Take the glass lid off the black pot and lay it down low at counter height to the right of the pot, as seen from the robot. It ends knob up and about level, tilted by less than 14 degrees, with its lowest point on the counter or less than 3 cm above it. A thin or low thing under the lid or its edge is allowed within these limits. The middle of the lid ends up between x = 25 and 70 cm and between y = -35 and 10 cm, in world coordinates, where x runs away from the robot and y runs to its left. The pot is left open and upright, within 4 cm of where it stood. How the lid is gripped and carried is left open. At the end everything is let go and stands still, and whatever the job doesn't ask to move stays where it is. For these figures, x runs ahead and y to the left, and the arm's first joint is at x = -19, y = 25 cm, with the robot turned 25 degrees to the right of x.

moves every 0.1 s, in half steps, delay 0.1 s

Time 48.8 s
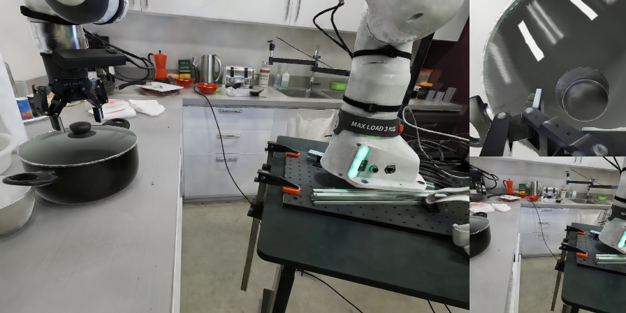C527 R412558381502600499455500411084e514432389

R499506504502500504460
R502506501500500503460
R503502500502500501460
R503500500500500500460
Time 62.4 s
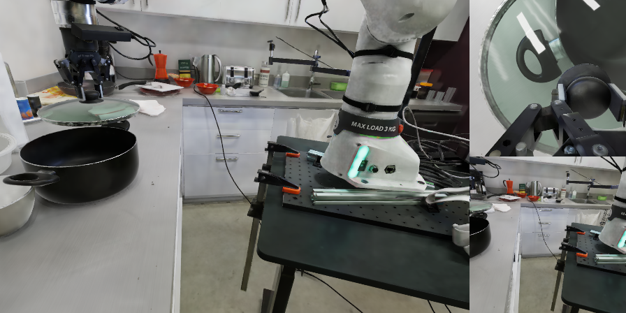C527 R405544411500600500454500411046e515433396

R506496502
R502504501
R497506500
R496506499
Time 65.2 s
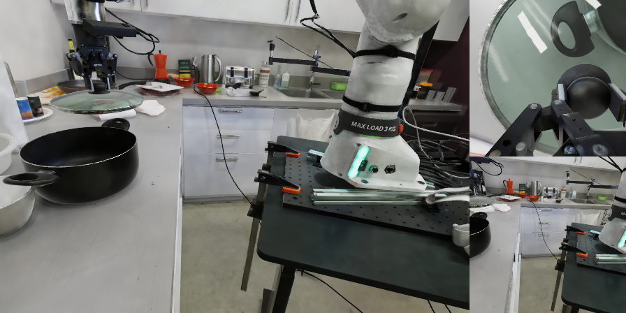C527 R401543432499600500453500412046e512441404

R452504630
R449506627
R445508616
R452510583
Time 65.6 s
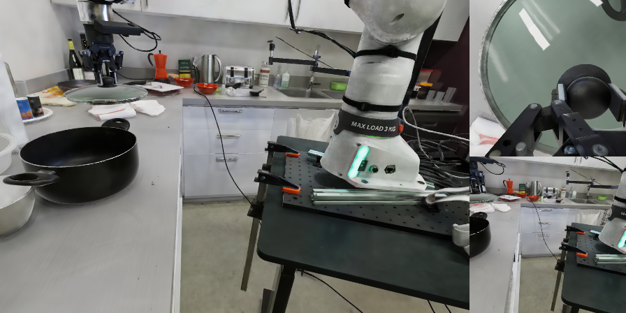C527 R397543453501600500452501412046e508454410

R451524566
R455524546
R460542553505494512490e476656500
R460530537507494514490
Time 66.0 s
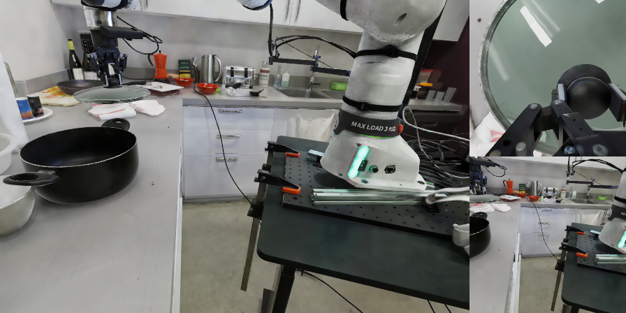C527 R394547463502600500452501412046e504472414

R469518521504496511490
R482508506501498508490
R485498493
R485492484500494503490
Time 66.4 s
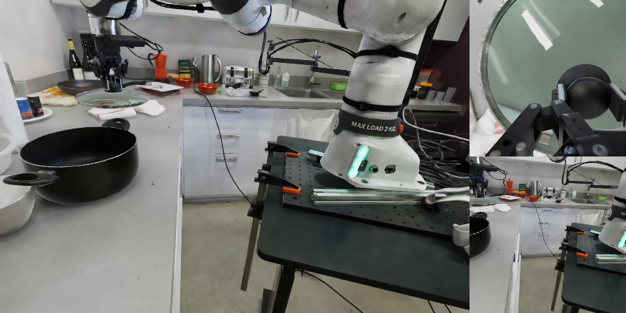C527 R392551468497600501451500413046e503482414

R486492480502494501490
R489494480500494500490
R490498481501494498490
R493500486
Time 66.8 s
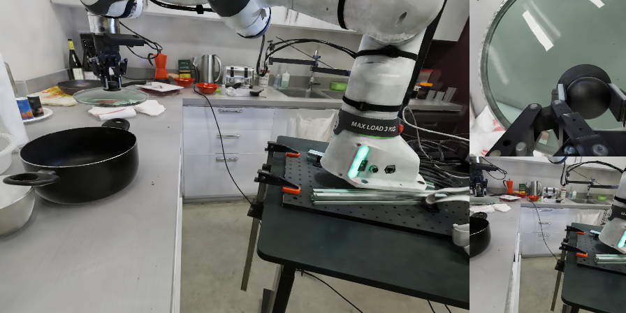C527 R390549466496600501453499412046e502483414

R495502493
hold
R502502507
R503500508
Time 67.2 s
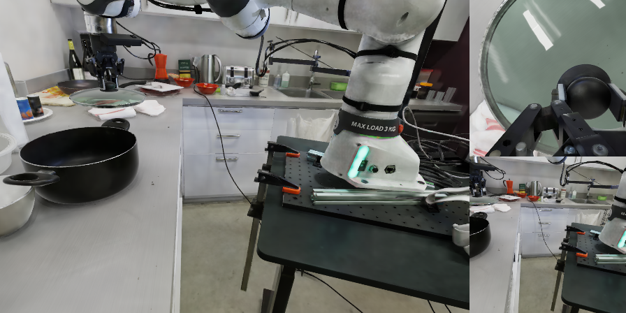C527 R390550465497600502454500411046e502483413

R502500504
R500500500
R497498497
R497498495
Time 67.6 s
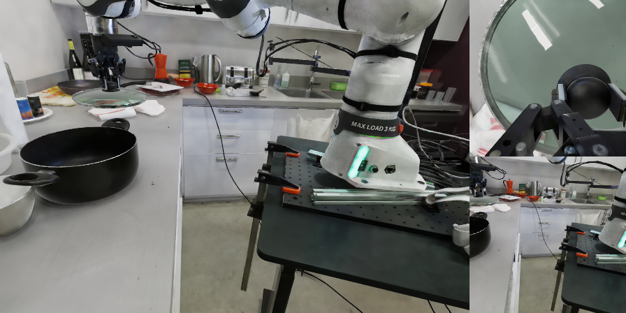C527 R391550466497600502454501411046e502483413

R495498496
R497498497
hold
hold
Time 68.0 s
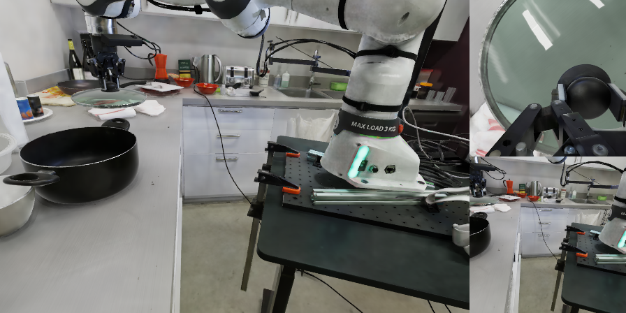C527 R390550465497600502454500411046e502483413

hold
R507508504
R515518507
R526536509498500499490
R539550513e531400540
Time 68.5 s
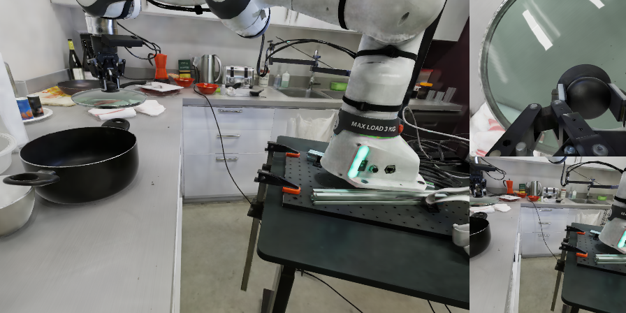C527 R390553467496600502454500411046e503481415

R556564511495500493490
R569572506492500491490
R562580498494500492490
R552588492495500493490
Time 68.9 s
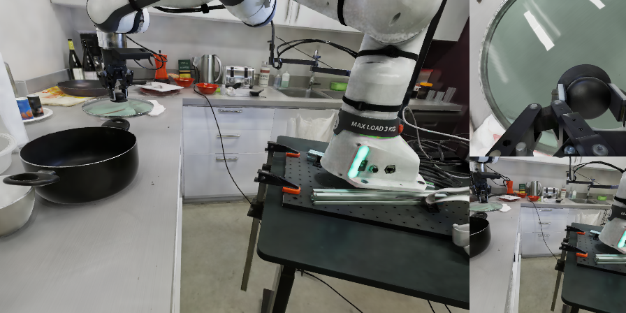C527 R397563471498600500453499412046e506476419

R537586484
R527580484
R515568486
R508562491
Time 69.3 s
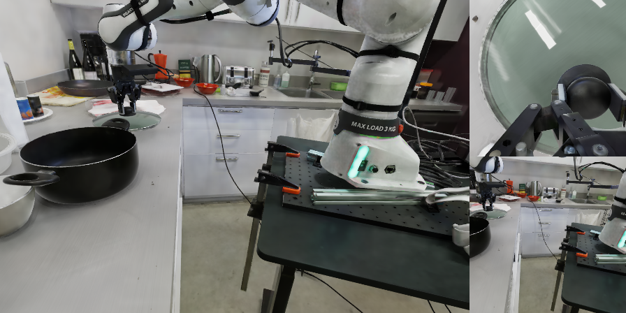C527 R402576470500600498453498412046e507477421

R502550494
R500540497
R498528499
R496520502
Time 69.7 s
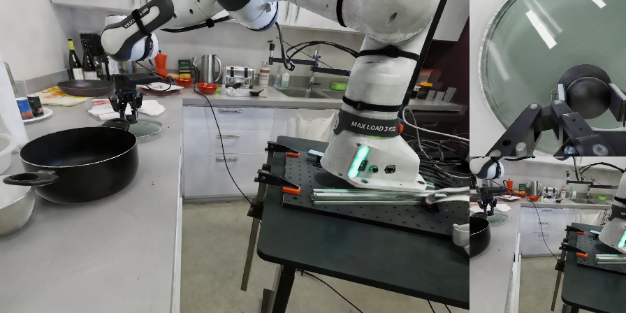C527 R402581469500600498454498411046e507479421

R495514503
R495512503
R496510502
R496510502
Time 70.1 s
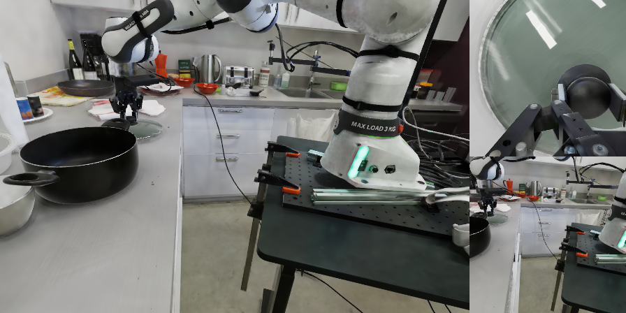C527 R402582469500600498453498412046e507480421

R496510502
R496510502
R496510499
R494506498
R494502495
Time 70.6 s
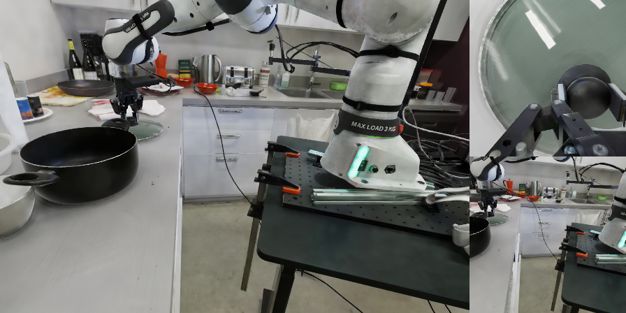C527 R402583470500600499454500411046e507480421

R495500496
hold
hold
hold
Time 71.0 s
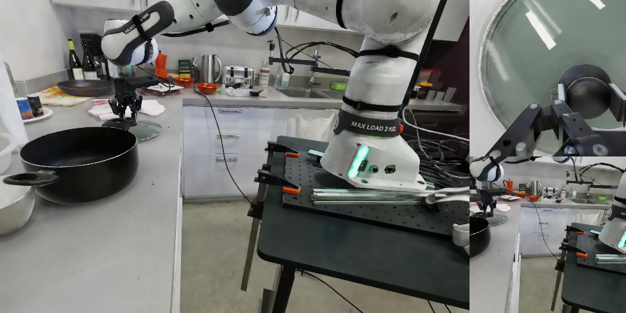C527 R401583469500600499454499411046e506481421

hold
hold
R503498500500500500540
R503498500500500500540
R504498498500498500540
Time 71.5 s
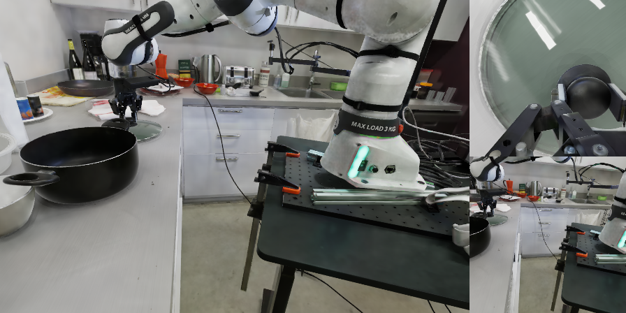C527 R401582470499600499453499412058e507481421

R505500497498498499534
R510494495498498499525
R510486495498498499515
R510464495498498499507
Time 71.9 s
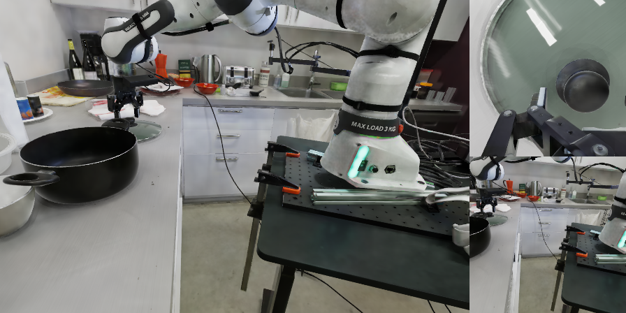C527 R401581470498600499453499412088e507480421

R511444493
R514418493
R516402490
R522406487498498493500
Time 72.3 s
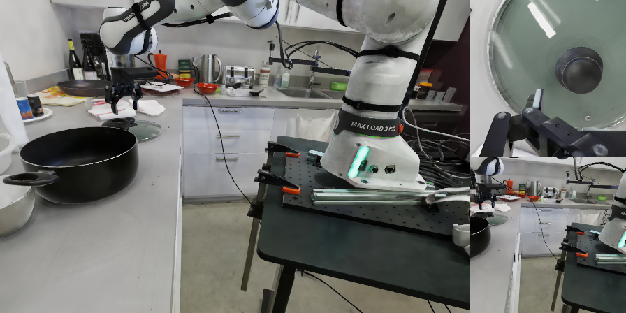C527 R399571471496600500454499411088e507475421

R525416487497500492500
R526450485495500493500
R523482485497500495500
R522504487495500496500
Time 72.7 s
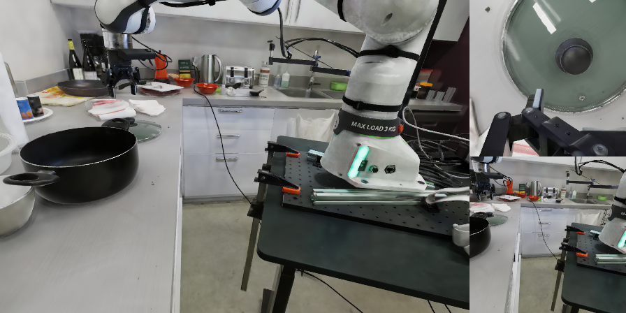C527 R400559471498600501454500411088e509468421

R520512486495500496500
R516510487
R513506490
R509502492
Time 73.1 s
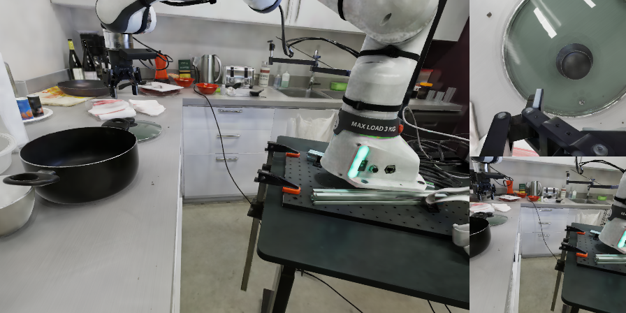C527 R401560470499600500454500411088e509466421

R505500494
R501498496
hold
hold
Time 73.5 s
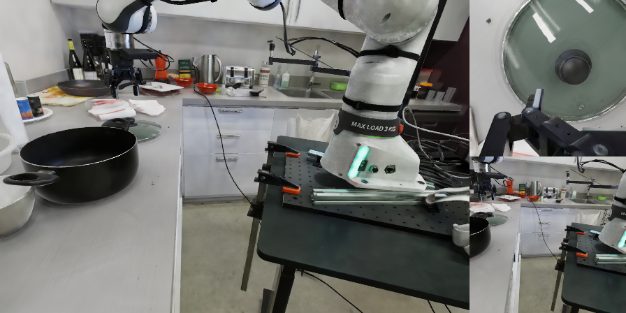C527 R402560469500600499454499411088e510465422

hold
R497502503
hold
hold
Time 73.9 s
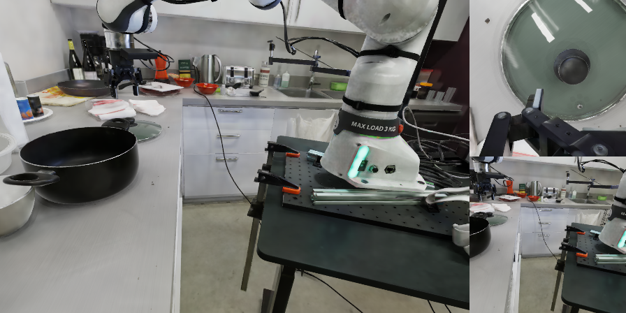C527 R402560469499600499454498411088e510465422

hold
hold
hold
hold
